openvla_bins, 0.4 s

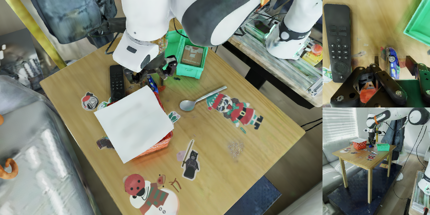R -29 -71 628, 0 44 90, 97 -20 11, 56. Camera 550, 0 -44 -90

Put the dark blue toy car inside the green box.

128 128 128 128 128 128 161
